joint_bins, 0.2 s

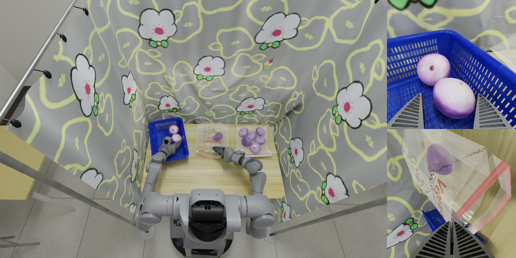R joints -88 -7 12 -117 139 -30 -62, 481 -81 117, 59 66 -46, -64 5 -76, 1. L joints 83 21 -1 -122 -18 52 -8, 580 214 56, 79 -23 -58, -27 -96 1, 88. Camera -179 38 1428, 53 2 -85, 1 -100 -2

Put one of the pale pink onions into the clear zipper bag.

128 128 128 128 128 128 128 0 125 128 131 135 129 124 128 126
